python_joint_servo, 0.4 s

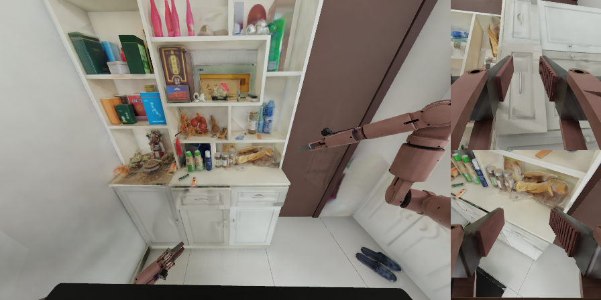R joints -47 50 126 -114 67 121 -2, 573 -361 349, 68 39 -62, 49 -87 -1, 54. L joints -59 -110 87 -67 49 -55 66, 364 232 -106, 76 -65 -10, -13 1 -99, 31. Torso joints 222. Base. Camera 49 -1 623, 88 2 -48, 1 -100 -1
right.servo_j([-0.812, 0.879, 2.200, -1.994, 1.166, 2.118, -0.028])
right.gripper.move(0.054)
left.servo_j([-1.036, -1.927, 1.520, -1.164, 0.861, -0.966, 1.143])
left.gripper.move(0.031)
torso.move(0.222)
base.move(0.000, 0.000, 0.000)

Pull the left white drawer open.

right.gripper.move(0.053)
left.gripper.move(0.030)
base.move(0.020, 0.001, 0.001)
